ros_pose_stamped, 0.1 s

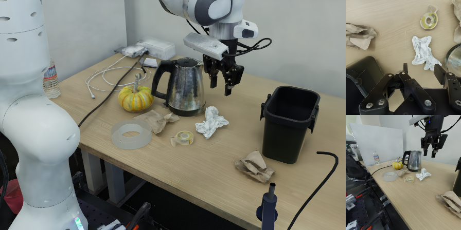R 518 -181 175, 0 1 -100, 31 95 0, 55. Camera -353 -562 695, 71 45 -55, 53 -85 -1
pose: {position: {x: 0.5176, y: -0.1810, z: 0.1749}, orientation: {x: -0.158, y: -0.987, z: -0.003, w: 0.003}}
gripper: {position: 0.0553}

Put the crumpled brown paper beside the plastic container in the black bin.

pose: {position: {x: 0.5081, y: -0.1530, z: 0.1625}, orientation: {x: -0.106, y: -0.994, z: 0.000, w: 0.000}}
gripper: {position: 0.0551}
